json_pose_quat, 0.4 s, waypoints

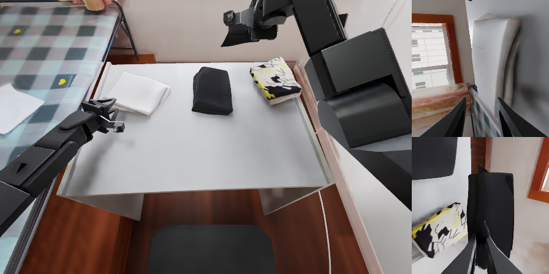R 779 -121 256, 67 2 -74, 74 4 67, 11. L 636 349 75, 89 -32 -34, -31 12 -94, 39. Base. Camera 219 27 572, 50 0 -86, 0 -100 0
{"right": {"position": [0.779, -0.121, 0.256], "rotation": [0.254, 0.645, 0.674, 0.256], "gripper": 0.011}, "left": {"position": [0.636, 0.349, 0.075], "rotation": [0.334, -0.468, 0.670, -0.470], "gripper": 0.039}, "base": [0.000, 0.000, 0.000]}

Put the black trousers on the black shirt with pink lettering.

{"right": {"position": [0.779, -0.019, 0.249], "rotation": [0.249, 0.673, 0.649, 0.252], "gripper": 0.000}, "left": {"position": [0.636, 0.349, 0.074], "rotation": [0.334, -0.467, 0.670, -0.471], "gripper": 0.040}}
